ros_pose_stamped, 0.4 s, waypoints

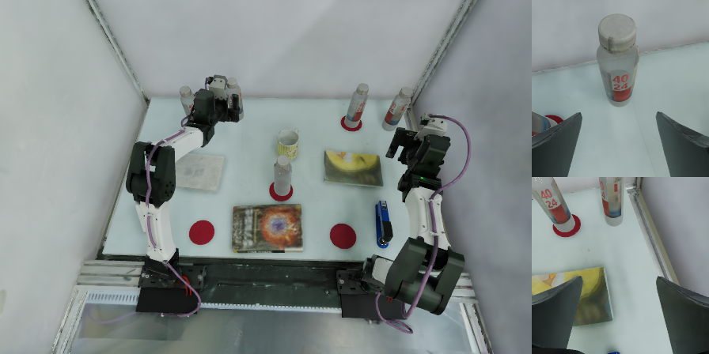R 371 -423 210, 91 -24 -33, -25 -97 0, 87. L 587 177 151, 93 -20 -31, -21 -98 1, 87. Camera -175 -24 950, 50 5 -86, 4 -100 -3
right_pose: {position: {x: 0.3714, y: -0.4228, z: 0.2104}, orientation: {x: 0.810, y: -0.103, z: 0.573, w: 0.074}}
right_gripper: {position: 0.0867}
left_pose: {position: {x: 0.5874, y: 0.1773, z: 0.1512}, orientation: {x: 0.806, y: -0.083, z: 0.583, w: 0.064}}
left_gripper: {position: 0.0868}

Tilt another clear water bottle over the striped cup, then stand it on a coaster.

right_pose: {position: {x: 0.3706, y: -0.4225, z: 0.2081}, orientation: {x: 0.811, y: -0.103, z: 0.571, w: 0.074}}
right_gripper: {position: 0.0868}
left_pose: {position: {x: 0.6514, y: 0.1629, z: 0.1138}, orientation: {x: 0.813, y: -0.084, z: 0.572, w: 0.063}}
left_gripper: {position: 0.0872}
